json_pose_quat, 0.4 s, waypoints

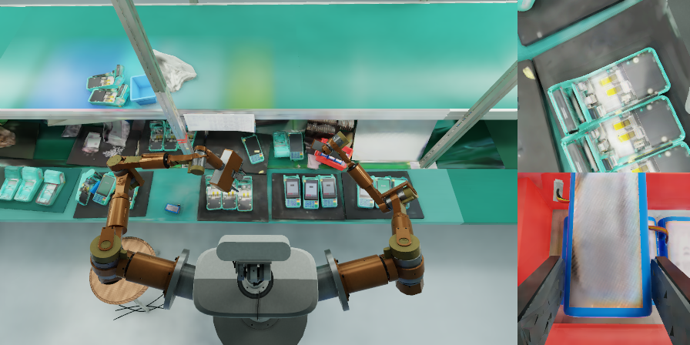R 635 -350 98, 50 -26 -82, -46 -89 1, 35. L 407 85 205, 1 -43 -90, -91 36 -18, 75. Camera -137 -21 1327, 46 2 -89, 1 -100 -1
{"right": {"position": [0.635, -0.350, 0.098], "rotation": [0.073, 0.928, -0.223, 0.288], "gripper": 0.035}, "left": {"position": [0.407, 0.085, 0.205], "rotation": [0.117, 0.532, -0.817, 0.188], "gripper": 0.075}}

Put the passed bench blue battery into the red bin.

{"right": {"gripper": 0.025}, "left": {"position": [0.422, 0.213, 0.140], "rotation": [0.222, 0.542, -0.788, 0.187], "gripper": 0.076}}
